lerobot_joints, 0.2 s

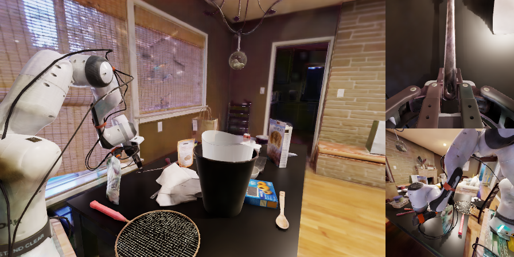R joints 31 34 4 -113 -42 150 89, 545 342 51, 30 -14 -94, -32 -95 3, 17. Camera 0 -607 532, 70 68 -21, 70 -72 1
{"j1.pos": 31.0, "j2.pos": 33.8, "j3.pos": 3.8, "j4.pos": -112.7, "j5.pos": -41.7, "j6.pos": 150.5, "j7.pos": 89.3, "grip.pos": 19}

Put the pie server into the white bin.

{"j1.pos": 31.0, "j2.pos": 34.1, "j3.pos": 3.7, "j4.pos": -112.3, "j5.pos": -41.8, "j6.pos": 150.7, "j7.pos": 89.6, "grip.pos": 0}
